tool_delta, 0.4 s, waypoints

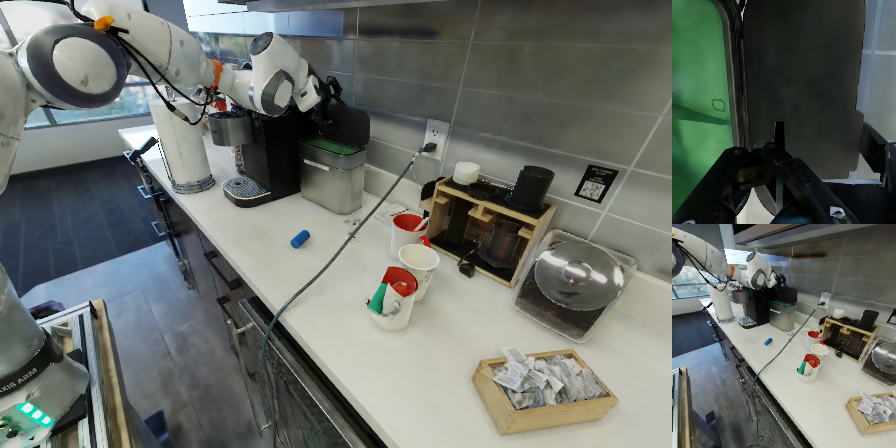R 8 211 1010, 53 58 62, 40 -82 42, 60. Camera 521, 1 54 84, 100 -1 0

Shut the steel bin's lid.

R499445461500500497501
